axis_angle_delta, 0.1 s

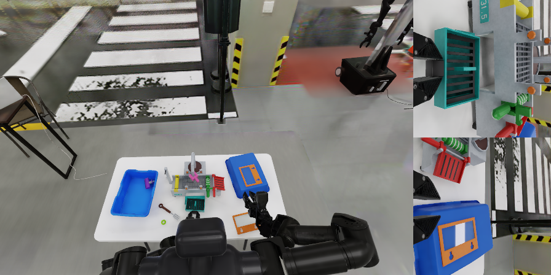R 377 -264 237, 83 10 -54, 8 -100 -6, 22. L 348 46 51, 85 -10 -51, -11 -99 1, 24. Camera -77 -35 1304, 64 -1 -77, -5 -100 -2

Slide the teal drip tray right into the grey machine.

right position: 0.0 0.0 0.0; rotation: -0.18 -0.87 -0.45 0.1; gripper: 2.2
left position: 0.9 0.1 0.0; rotation: -0.01 0.01 1.00 2.0; gripper: 0.0
